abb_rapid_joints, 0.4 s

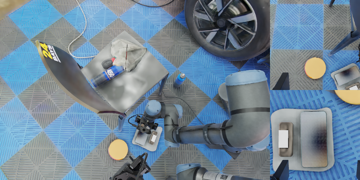R joints -45 -122 -121 -22 104 -68, 427 91 262, -10 23 -97, 92 39 0, 80. L joints -44 -53 -110 -84 71 40, 370 299 756, 49 3 -87, 3 -100 -2, 88. Camera 400 207 1383, 22 -21 -95, -70 -72 0
T_ROB_R: MoveAbsJ [-45.1,-121.9,-120.6,-22.2,103.8,-68.2], vmax, fine, tool0;
T_ROB_R: g_MoveTo 80.0;
T_ROB_L: MoveAbsJ [-44.1,-53.1,-110.2,-84.1,71.1,39.7], vmax, fine, tool0;
T_ROB_L: g_MoveTo 87.6;

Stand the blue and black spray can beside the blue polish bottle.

T_ROB_R: MoveAbsJ [-46.6,-109.1,-116.8,-39.0,104.1,-69.7], vmax, fine, tool0;
T_ROB_R: g_MoveTo 80.2;
